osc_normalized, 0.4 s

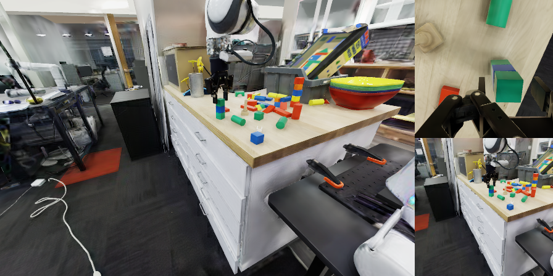R 556 225 85, -3 0 -100, -27 96 1, 57. Camera -9 534 249, 81 -34 -47, -41 -91 -6

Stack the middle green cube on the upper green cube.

[-0.001, 0.001, 0.005, -0.002, -0.004, -0.002, -0.21]
